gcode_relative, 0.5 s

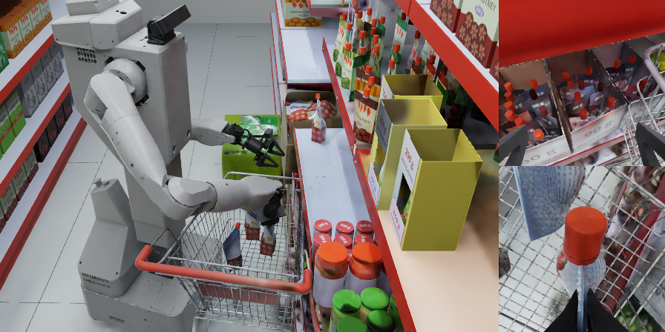R 490 -1 -198, -12 22 -97, 73 68 7, 6. L 443 254 -60, 93 0 -38, -1 -100 -1, 89. Camera 948 -1444 1116, -29 77 -56, 94 35 0

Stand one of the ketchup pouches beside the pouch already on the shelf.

T1 G91 G1 X2.6 Y0.3 Z16.1 A-0.2 B0.0 C0.0 S0.0
T2 G91 G1 X0.0 Y0.0 Z0.0 A0.0 B0.0 C0.0 S89.5
